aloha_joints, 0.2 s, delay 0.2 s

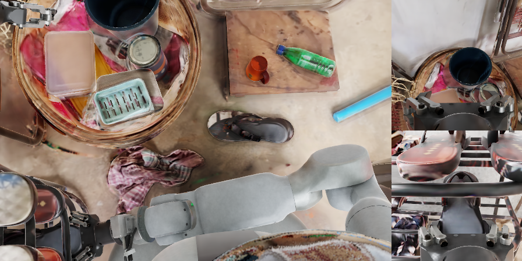R joints -23 82 -71 95 34 -19 0, 117 358 267, -12 89 -43, 99 13 0, 75. L joints 79 34 -39 -108 -122 34 -6, 548 326 552, 56 -15 -81, -29 -96 -2, 97. Camera 115 42 1230, 25 -1 -97, -6 -100 0
[1.372, 0.591, -0.682, -1.882, -2.135, 0.591, -0.111, 1.00, -0.400, 1.440, -1.244, 1.653, 0.585, -0.324, 0.006, 0.78]

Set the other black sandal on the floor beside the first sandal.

[1.372, 0.591, -0.682, -1.882, -2.135, 0.591, -0.111, 1.00, -0.399, 1.440, -1.244, 1.656, 0.585, -0.324, 0.007, 0.52]
